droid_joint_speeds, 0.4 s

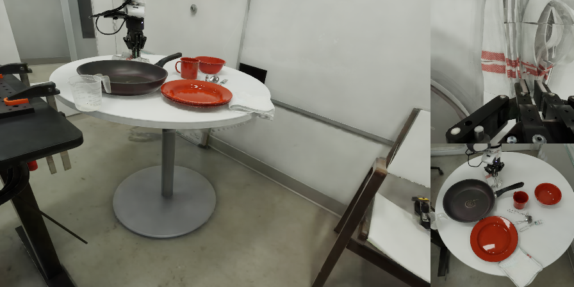R joints 24 51 -6 -89 7 140 88, 658 223 59, -1 0 -100, 96 29 -1, 11. Camera 26 -760 307, 69 51 -51, 65 -75 13

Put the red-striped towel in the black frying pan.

[0.01, -0.15, -0.02, -0.07, -0.01, -0.08, 0.00, 1.00]
